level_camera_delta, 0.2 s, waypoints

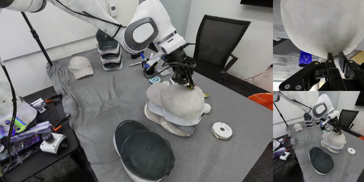R 199 361 419, 49 80 -33, 61 -5 79, 17. Camera 617, -4 67 74, 100 6 0

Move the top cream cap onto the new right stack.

R501524504501501499484
